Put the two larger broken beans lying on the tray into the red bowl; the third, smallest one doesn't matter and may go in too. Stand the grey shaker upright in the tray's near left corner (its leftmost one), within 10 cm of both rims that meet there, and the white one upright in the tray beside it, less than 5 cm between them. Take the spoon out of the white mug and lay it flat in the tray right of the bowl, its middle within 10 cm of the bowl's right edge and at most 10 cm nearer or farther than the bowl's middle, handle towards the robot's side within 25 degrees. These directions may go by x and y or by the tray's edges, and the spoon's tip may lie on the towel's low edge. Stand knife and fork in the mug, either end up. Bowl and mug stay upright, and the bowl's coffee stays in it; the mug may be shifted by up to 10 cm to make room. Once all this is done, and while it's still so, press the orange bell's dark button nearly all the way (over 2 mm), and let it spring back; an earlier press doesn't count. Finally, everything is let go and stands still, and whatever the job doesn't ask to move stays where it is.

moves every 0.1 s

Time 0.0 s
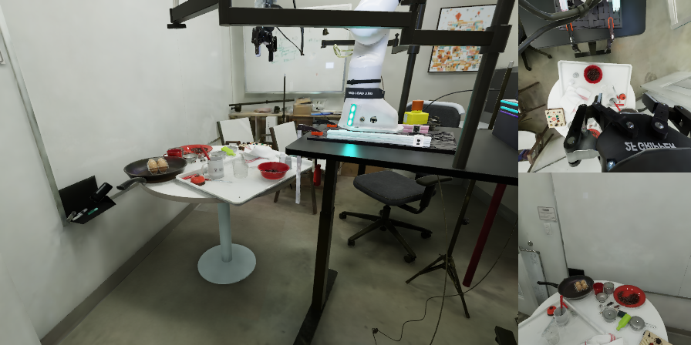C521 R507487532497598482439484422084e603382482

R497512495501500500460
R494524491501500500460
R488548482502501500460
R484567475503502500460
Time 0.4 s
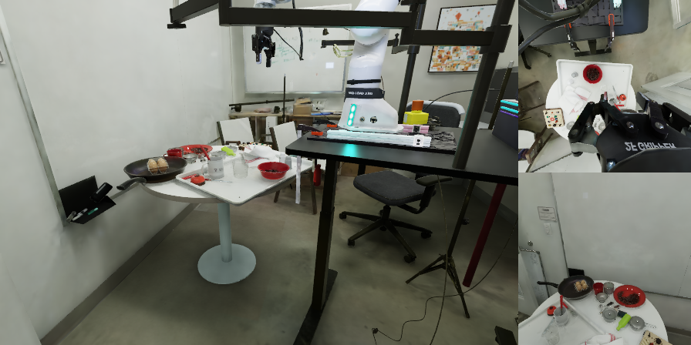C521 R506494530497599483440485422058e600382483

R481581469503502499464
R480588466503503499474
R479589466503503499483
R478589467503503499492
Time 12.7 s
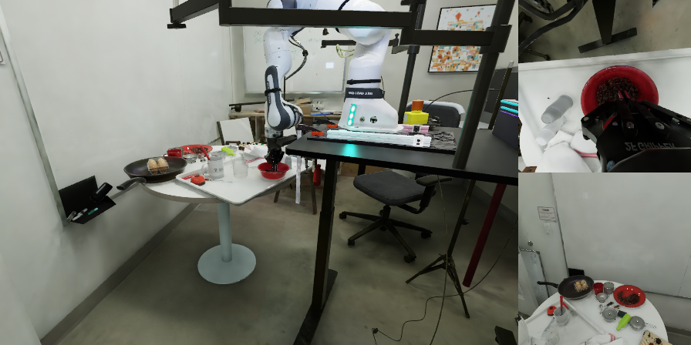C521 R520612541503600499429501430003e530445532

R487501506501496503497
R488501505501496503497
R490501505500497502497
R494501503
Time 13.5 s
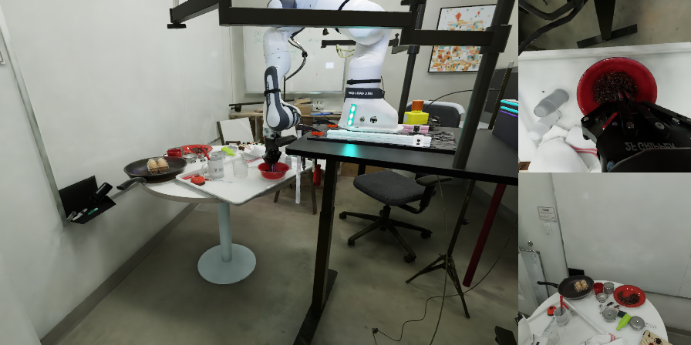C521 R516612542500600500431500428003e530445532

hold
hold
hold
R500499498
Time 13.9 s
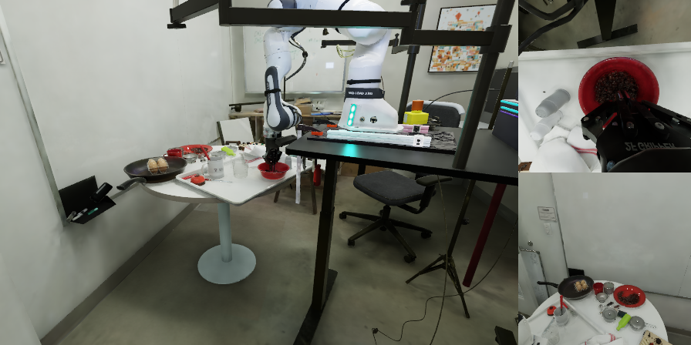C521 R517612543500600500431500428003e531445533

R500499498
R500499498
R500499498
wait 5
R500499500500500500540
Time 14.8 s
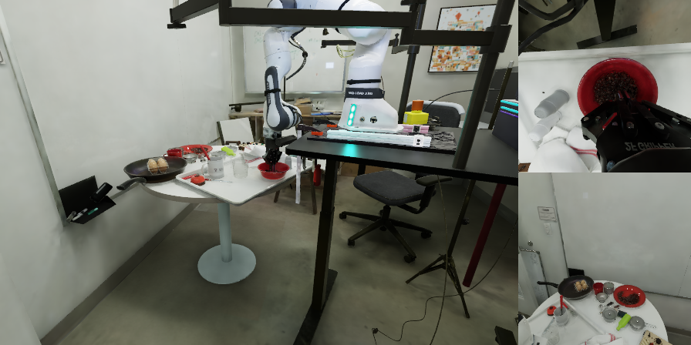C521 R517613542500600500431500428004e531445533

R500499500500500500540
R500499500500500500540
R500499500500500500540
R500499500500500500535
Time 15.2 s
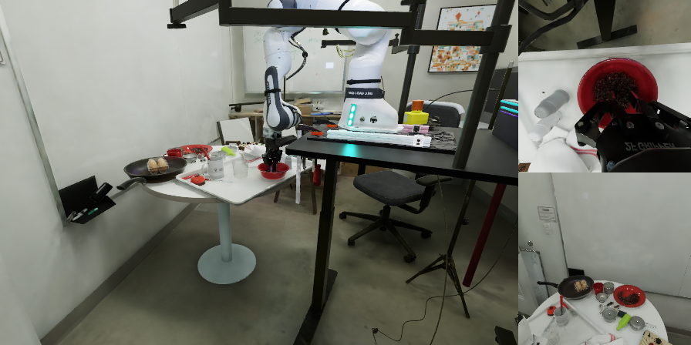C521 R517613542500600500431500428036e531445533

R500499500500500500526
R500499500500500500517
R500499500500500500508
hold
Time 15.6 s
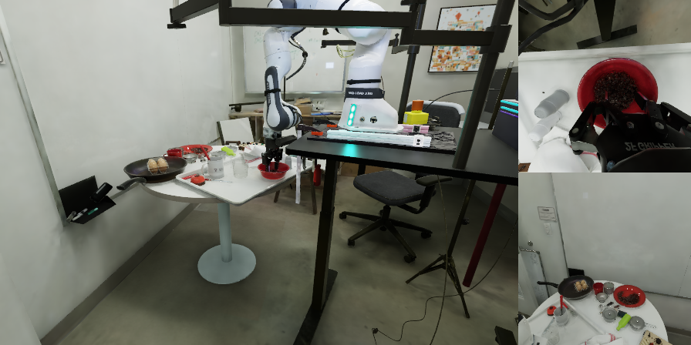C521 R517612543500600500431500428058e531445533

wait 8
R502488502
R503476503
R515466518
R526460532
R540465549
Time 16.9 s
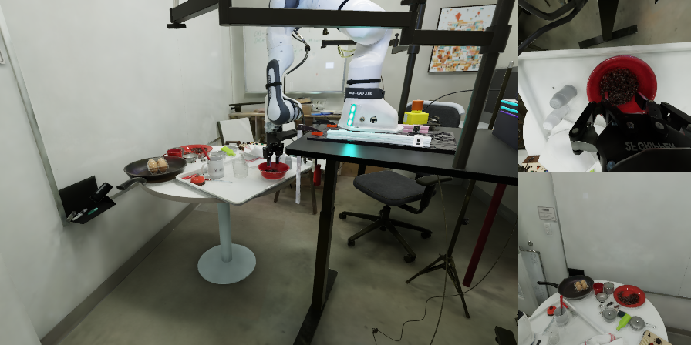C521 R519605548500600500431500428058e536438536

R550472561
R550481560
R546488554
R534493541
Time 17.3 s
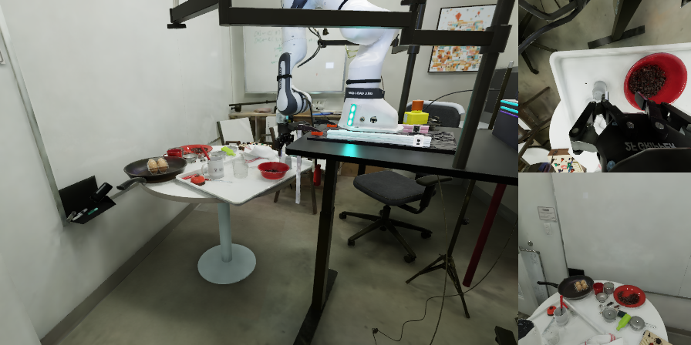C521 R535599565500600499430500428058e550432546

R523496530
R512498521
R506500516
R502501513
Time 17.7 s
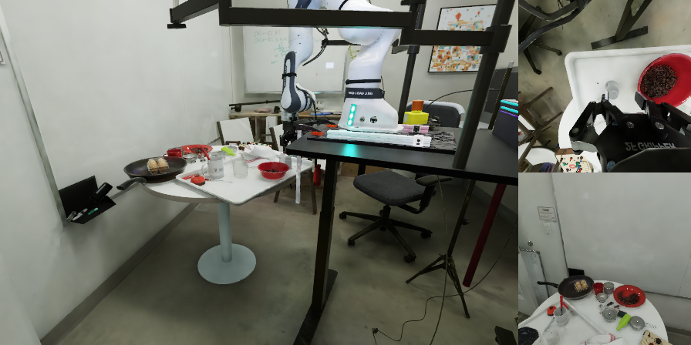C521 R540598571500600499430499428058e556430549

R501501511
R500501509
R500501507
R500501506
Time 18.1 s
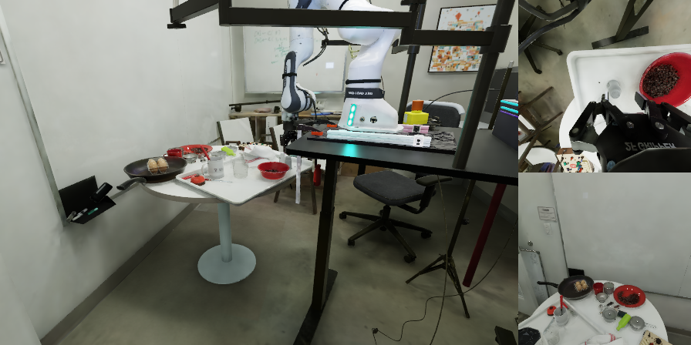C521 R541597573500600499430499428058e557430550

R499501505
R499501505
R499501505
R500501505
R500502504
R500502502
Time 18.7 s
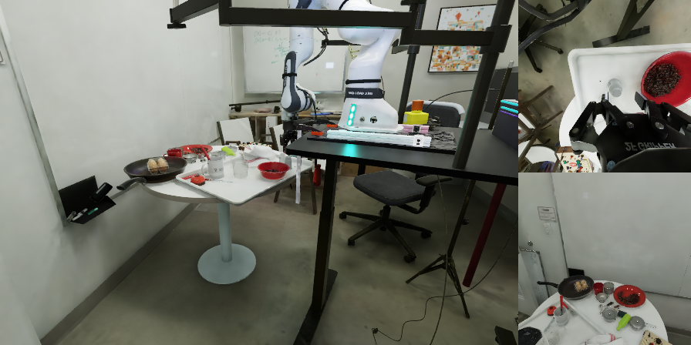C521 R541597574500600500431500427058e557430550

R500502500
R500502499
R500502499
R500502499
R500502499
R500502499
R500502499
R500502499
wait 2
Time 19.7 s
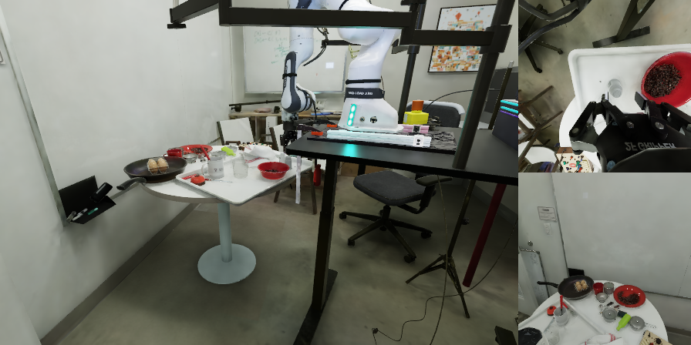C521 R541598574500600499431500427058e557431550

hold
hold
hold
hold
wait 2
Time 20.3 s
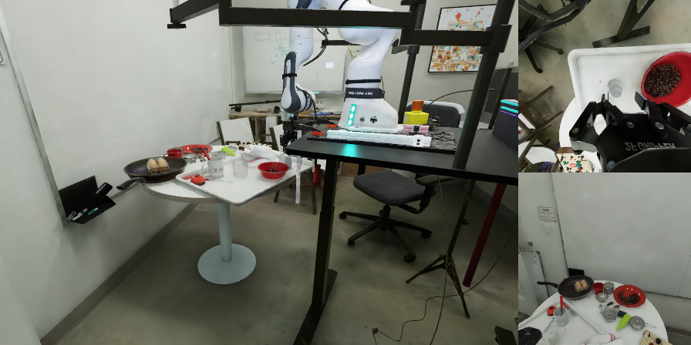C521 R541598574500600499431500428058e557431550

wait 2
R499514505
R499527509
R499538508
R500546506
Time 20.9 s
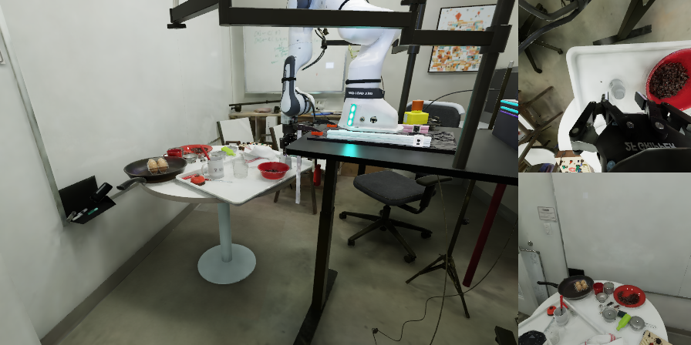C521 R541603575501600499431500428058e556436551

R499541504
R499534503
R498523504
R498515504
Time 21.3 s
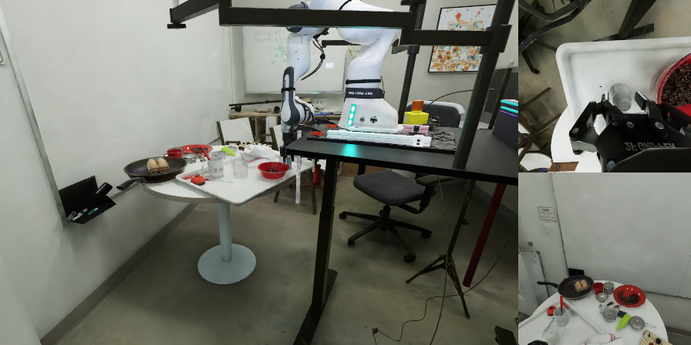C521 R541613575501600499431500428058e554446554

R498507504
R498503503
R499501502
hold
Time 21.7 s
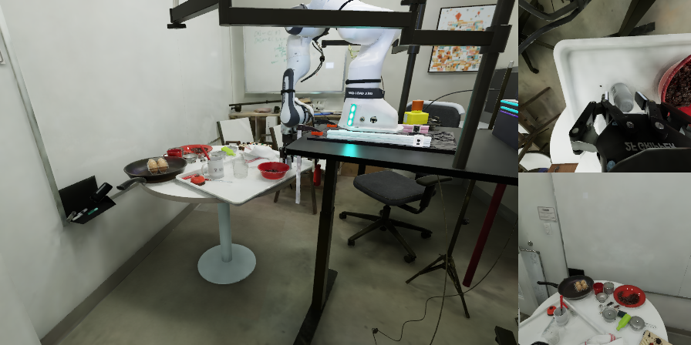C521 R541615576501600500431500427058e554447554

hold
hold
R500500500501500501460
R500500500501500501460
R500500500500500500460
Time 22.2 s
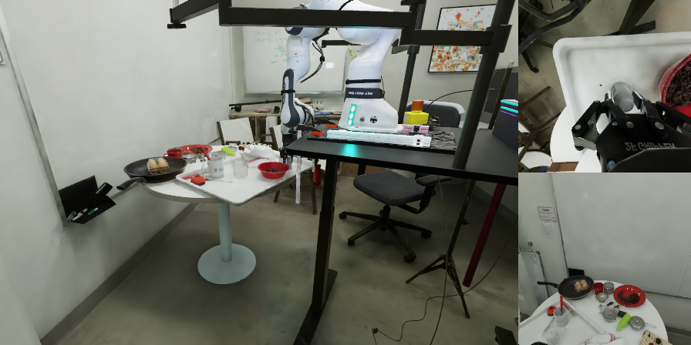C521 R540615576500600500431500427042e554448554

R501499499500500500460
R501499499500500500462
R501499499500500500464
R501499499500500500465
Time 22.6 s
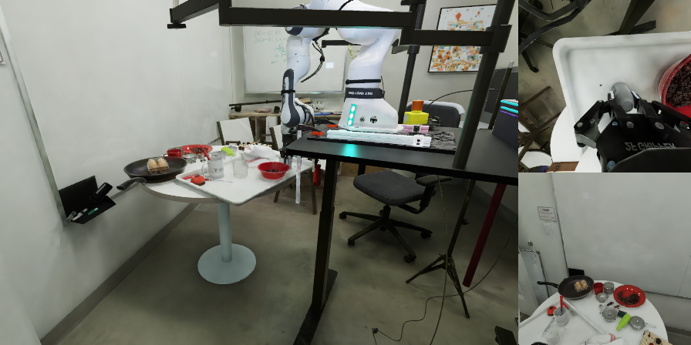C521 R540615576500600501431500428035e554447554

R501499499500500500465
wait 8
R499486498
R498473496
R490451485
R481430474
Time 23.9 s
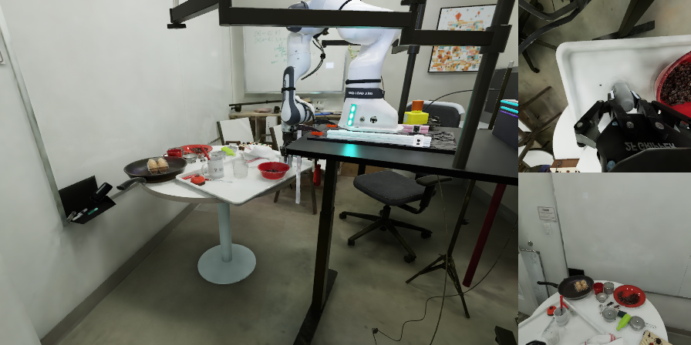C521 R540610575500600501431500428035e553443552

R469424456
R460424441
R455443426
R452461419
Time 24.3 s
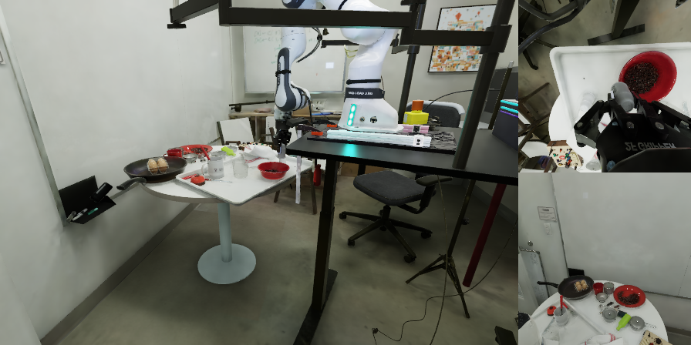C521 R528593560499600501432500426035e547427540

R452479417499502498490
R451490419499503499490
R450499423
R448503426
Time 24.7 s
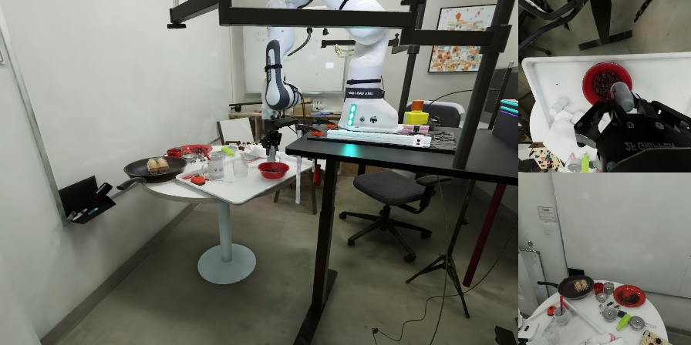C521 R514590535500600500432500426035e534423523

R447511428
R446518428
R444526429
R444533429
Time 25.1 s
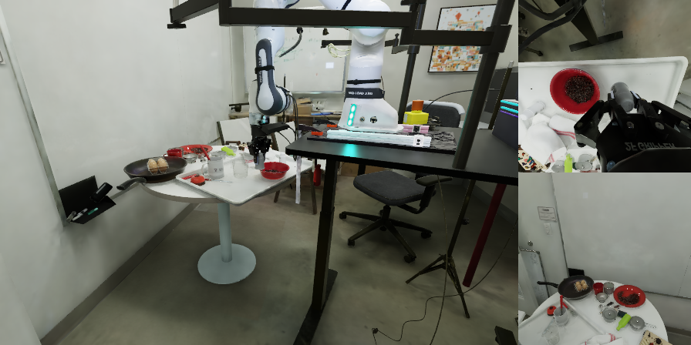C521 R499593513499600501432500426035e525427505

R444536429
R444538429
R449537437
R454535445
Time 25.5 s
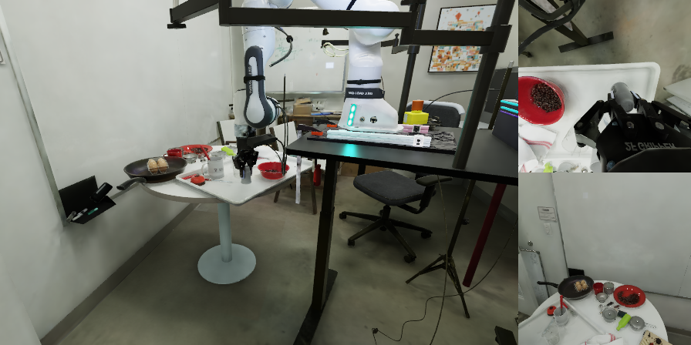C521 R485601491499600500432499426035e518435489

R465535464
R474535478
R483532491
R488529497
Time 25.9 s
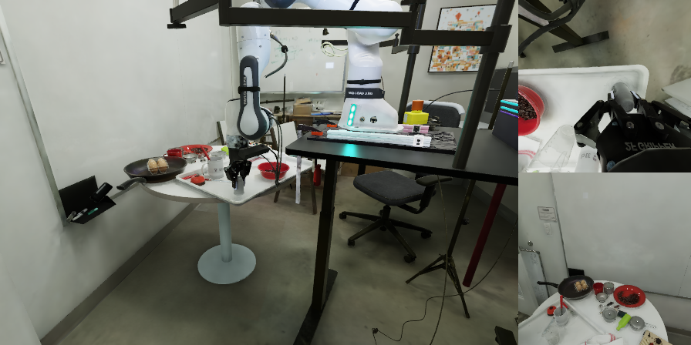C521 R479609484499600500432499427035e516443482

R491522499
R492517498
R492511497
R492507497
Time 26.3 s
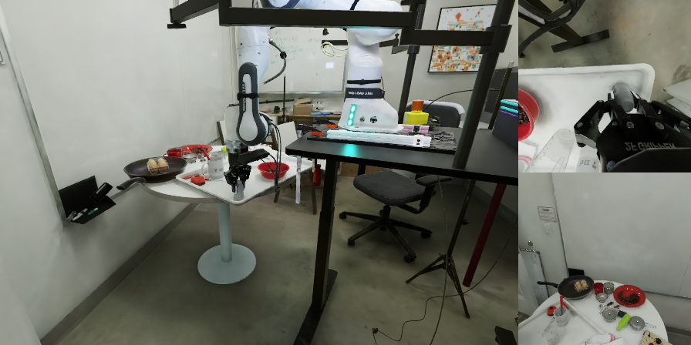C521 R479614485499600501432500427035e515448482

R493505497
R494504497
R495503497
R497502497
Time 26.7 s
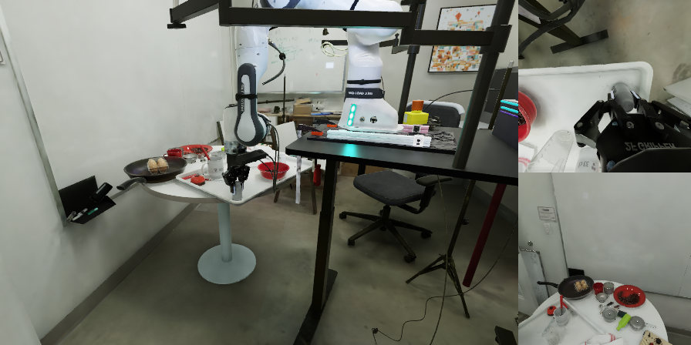C521 R477614484499600500431500428035e514448482

R499502498
hold
hold
hold
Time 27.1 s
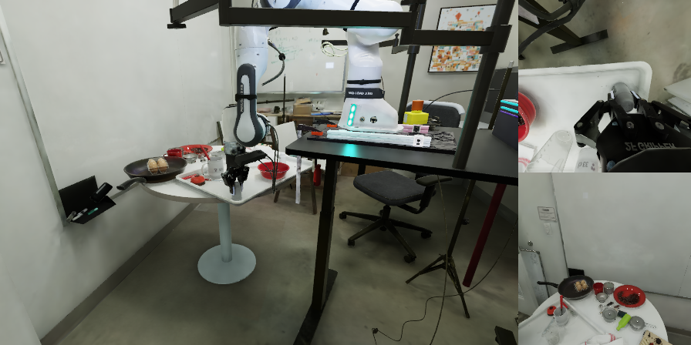C521 R477614484500600500430500428035e514449481

hold
hold
hold
R501500500500499500523
R501500500500499500523
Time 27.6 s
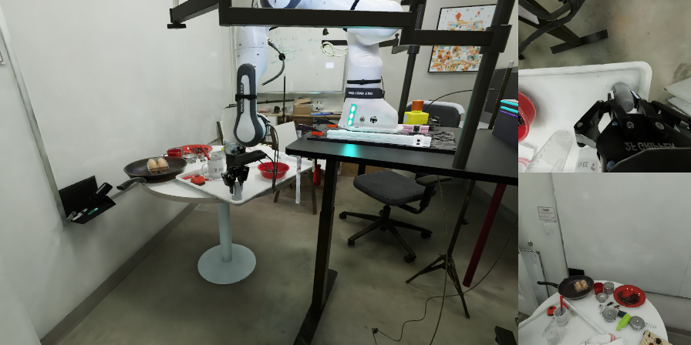C521 R477614484500600500430500428038e514449481

R501500500500499500523
R501500500500499500517
R499498501500500500508
R498498501
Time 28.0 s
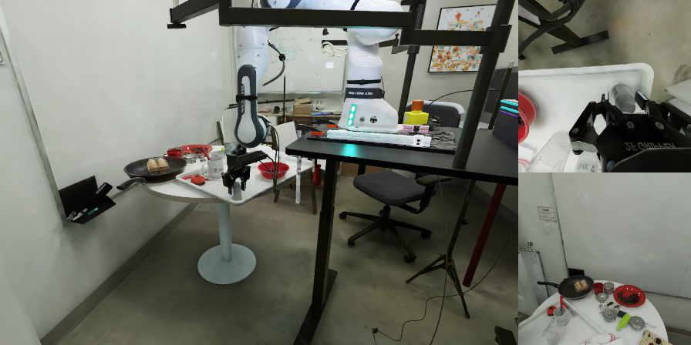C521 R478615484500600500431500428058e514449481

R498497501
R498497500
R499498500
R499498500
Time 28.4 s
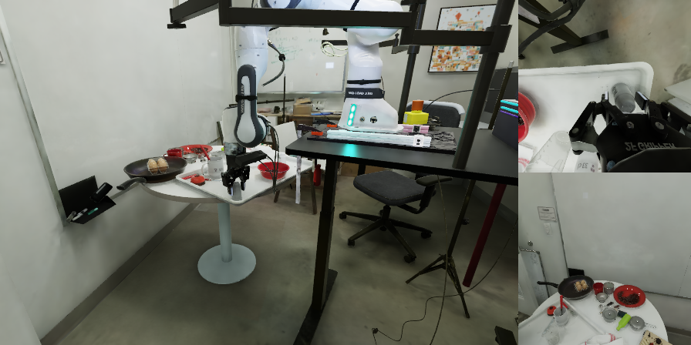C521 R477615484500600500431500428058e514449481

R500498500
R500498500
R500498500
R500498500
R500485500
R501472500
R502450499
R505433499
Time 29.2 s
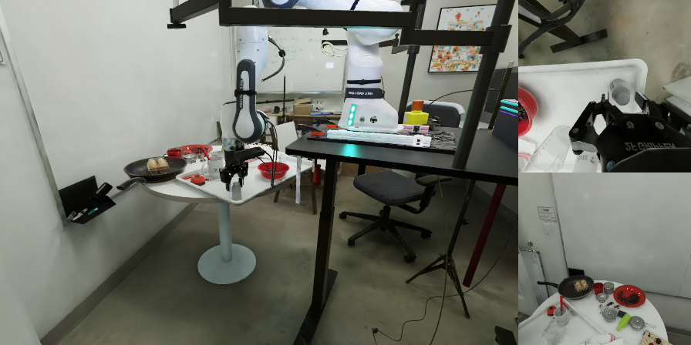C521 R475609484499600500431499428058e516444481

R513434509
R520442518
R534462541
R544479560
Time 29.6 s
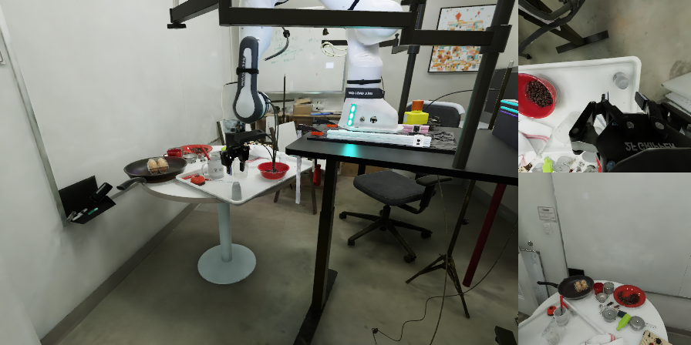C521 R478594490500600501429500429058e520430484

R550490575
R550495583
R547496582499497501500
R544496578499496502500
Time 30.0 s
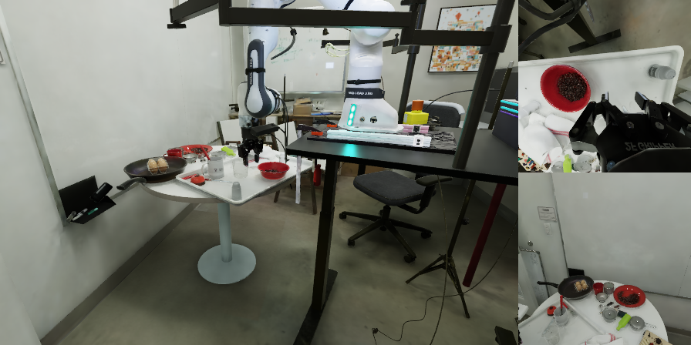C521 R494594516503600502429503430058e524427502

R541496574499496503500
R540496574499496503500
R539498574499497503500
R539500576499497503500
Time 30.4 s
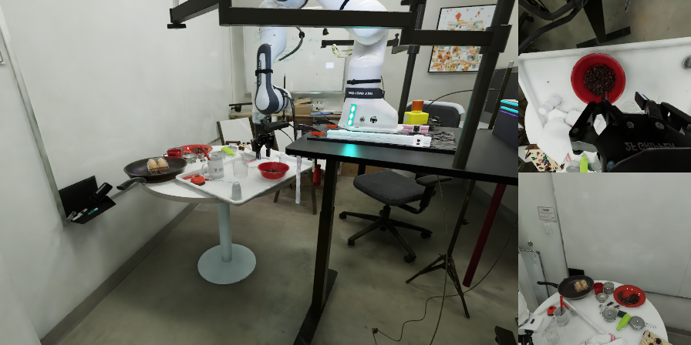C521 R507594540502600500429502430058e531427522

R539501578500497503500
R538503580500496503500
R536506581500496502500
R536508581500496502500
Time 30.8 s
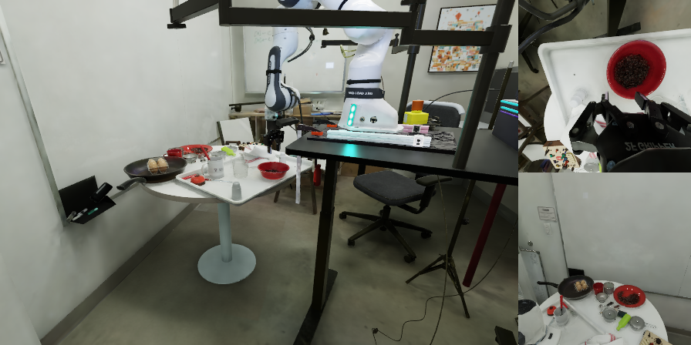C521 R521594564501600501429501430058e543428538

R532511576500496501500
R529513571500496501500
R522514557500496501500
R515514546500496502500
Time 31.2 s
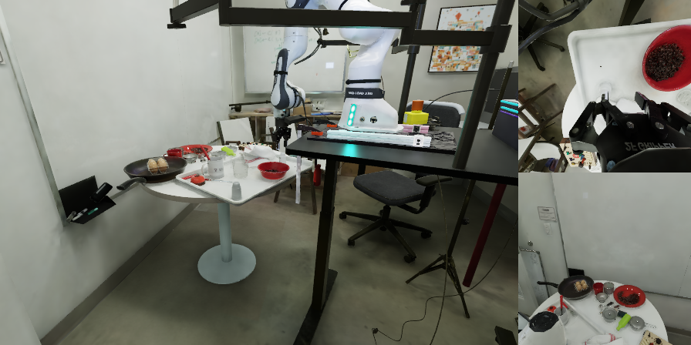C521 R533594584502600501429502430058e554430547

R508513532499497502500
R503512522499497502500
R499511515499497502500
R496510511499496502500
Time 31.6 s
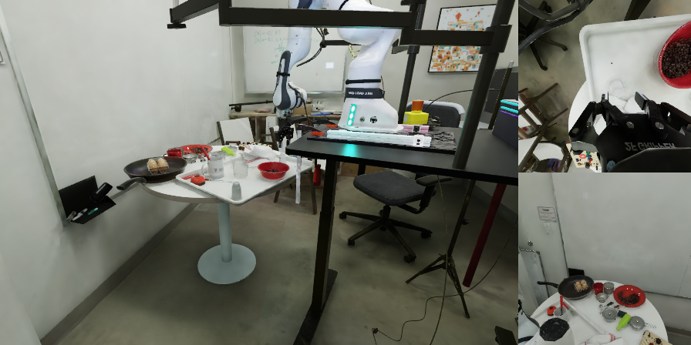C521 R536596591502600501429502430058e558432551

R495509506499496502500
R494508504500497502500
R494507502500497502500
R494507502500497502500
R494507502500497502500
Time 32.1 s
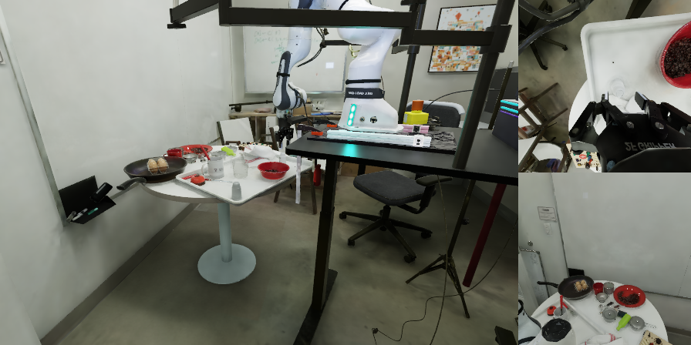C521 R536596592502600501429502429058e558432551

R494507502500497502500
R495506501500497502500
R496505501
R498503502
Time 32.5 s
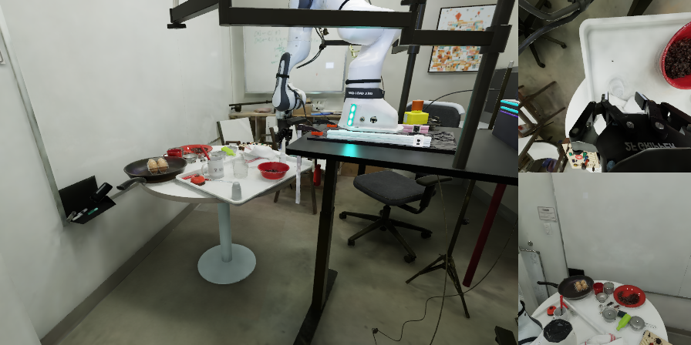C521 R535598592501600500431501427058e558434552

R499501502
hold
hold
hold
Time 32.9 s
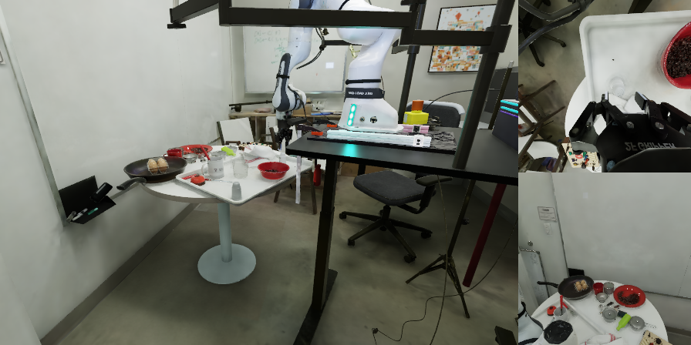C521 R535598593500600501432501427058e559434553

hold
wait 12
R499512501
R499526502
R499538502
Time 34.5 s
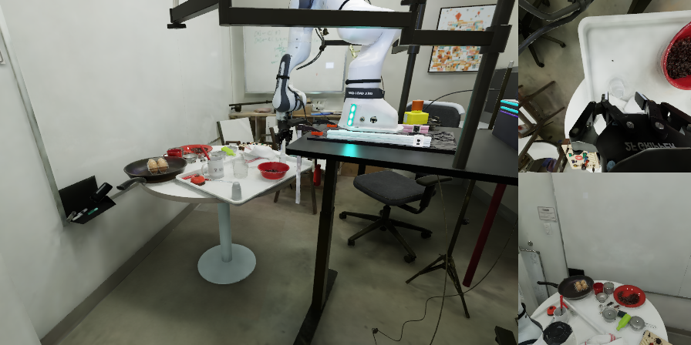C521 R535600592500600500431500428058e558436553

R498547504
R497544506
R497538507
R497528508
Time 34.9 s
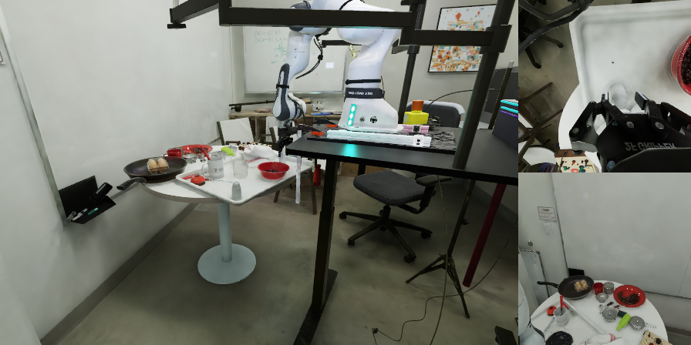C521 R536610591500600500431500428058e557445555

R497520508
R497513508
R497509507
R498507507
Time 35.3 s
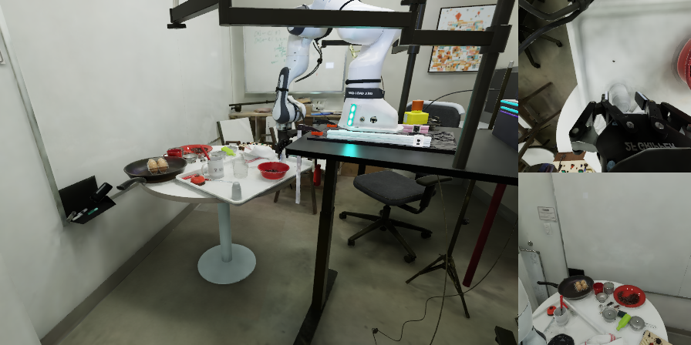C521 R535613592500600500431500428058e557448556

R498506506
R499506505
R499506504
R500504502
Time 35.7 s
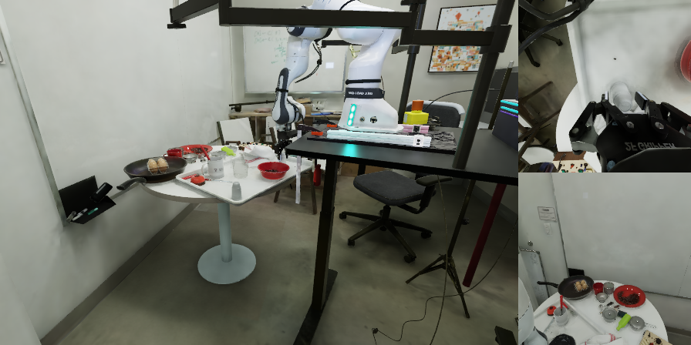C521 R534614593500600501431500427058e557449556

R501503501
hold
hold
R501498500
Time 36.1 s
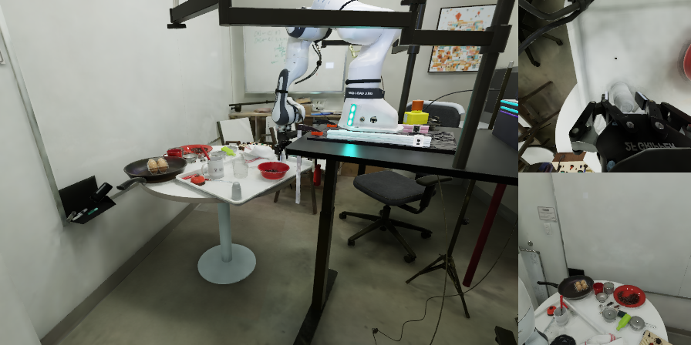C521 R535615593500600501431501427058e556450556

R501498500
R501498499
R501498499
R501498499
R500498499
R500498499
R500498499
R500498499
R500498499
R500498499
R500498500
R500498500
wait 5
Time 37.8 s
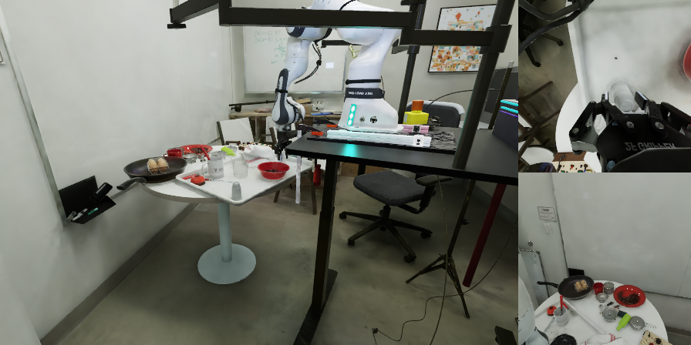C521 R535614594500600501431501427058e556450556

R501500498499501500460
R501500498499501500460
R500500499500501500460
R500499500500501501460
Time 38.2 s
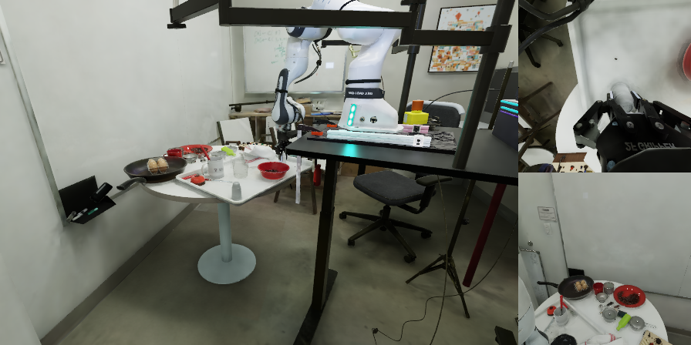C521 R535614593501600500431501427039e556450556

R500499499500500501462
R500500499500500501462
R499500500500500501462
hold
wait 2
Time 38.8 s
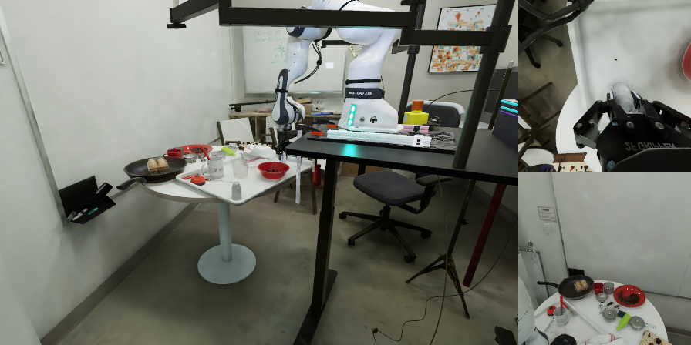C521 R535614593500600500431500428038e556450556

hold
hold
hold
hold
